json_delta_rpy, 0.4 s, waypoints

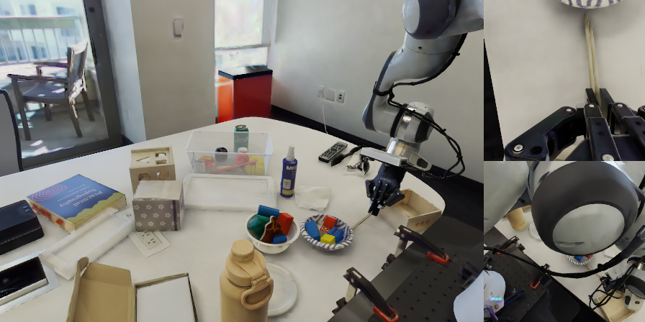R 365 -318 47, -4 52 -86, 96 -22 -18, 9. Camera 40 528 644, 66 -59 -48, -66 -75 3

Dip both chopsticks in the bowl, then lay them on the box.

{"arm": {"position": {"x": -4.3, "y": -25.2, "z": 24.2}, "grip": 0.00}}
